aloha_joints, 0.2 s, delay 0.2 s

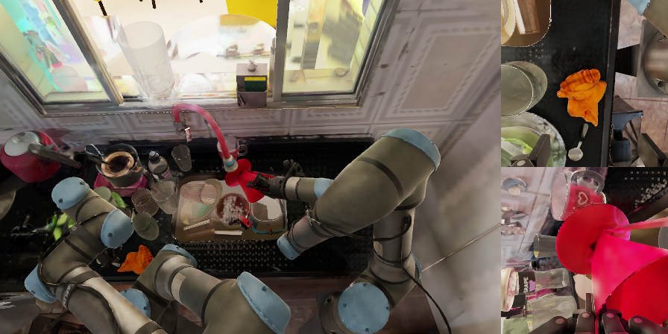R joints -51 -112 -145 43 110 72, 427 -22 233, 41 74 -53, -18 -51 -84, 5. L joints -35 -46 -140 -86 94 142, 199 392 277, -9 -1 -100, -99 -5 9, 88. Camera -115 -31 1179, 55 1 -84, -2 -100 -2
[-0.604, -0.801, -2.443, -1.494, 1.644, 2.483, 1.00, -0.897, -1.958, -2.532, 0.757, 1.924, 1.261, 0.06]

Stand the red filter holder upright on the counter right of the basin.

[-0.604, -0.801, -2.443, -1.494, 1.644, 2.483, 1.00, -0.968, -1.719, -2.430, 0.167, 2.030, 1.105, 0.00]
